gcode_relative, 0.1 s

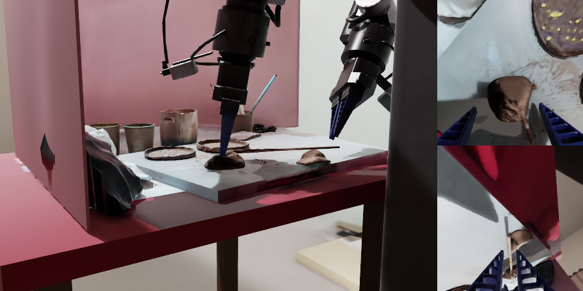R 187 -55 63, -14 55 -83, -80 43 42, 17. L 266 150 54, 14 15 -98, 74 -68 0, 81. Camera -396 696 215, 76 -62 -18, -63 -78 0

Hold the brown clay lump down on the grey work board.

T1 G91 G1 X0.1 Y2.0 Z-2.1 A0.0 B0.0 C0.0 S16.7
T2 G91 G1 X-0.2 Y-1.6 Z-2.5 A-0.2 B0.1 C0.1 S80.0
